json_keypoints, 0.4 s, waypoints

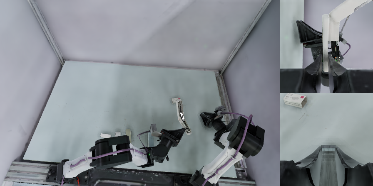R 386 -398 30, 86 48 -17, 49 -87 0, 24. L 241 -238 113, 88 -48 1, -1 1 100, 9. Camera -84 -28 938, 54 2 -84, 7 -100 2
{"right": {"points": [283.1, -455.8, 50.2, 375.4, -378.7, 29.9, 396.8, -416.7, 30.0]}, "left": {"points": [135.5, -180.9, 111.2, 240.6, -238.3, 127.3, 240.9, -238.6, 98.3]}}

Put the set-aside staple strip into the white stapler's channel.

{"right": {"points": [281.7, -455.0, 54.6, 379.8, -387.9, 35.3, 389.6, -405.3, 35.4]}, "left": {"points": [136.2, -181.0, 111.6, 241.4, -238.3, 123.2, 241.6, -238.6, 103.2]}}
